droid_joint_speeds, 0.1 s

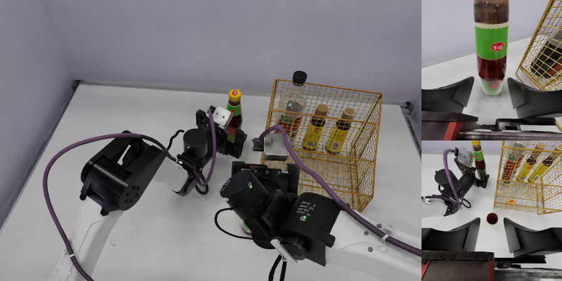R joints 61 79 62 -31 50 39, 260 -64 194, 88 2 -47, 3 -100 1, 59. L joints -30 138 73 64 0 0, 541 7 54, 88 -48 -1, -48 -88 0, 83. Camera -107 -1 777, 64 7 -77, 10 -100 0

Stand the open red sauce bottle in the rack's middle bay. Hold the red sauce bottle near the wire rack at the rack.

[-0.01, 0.01, -0.01, 0.03, 0.00, -0.01, 0.29, 0.00, 0.02, 0.03, -0.01, 0.00, 0.00, 0.00]
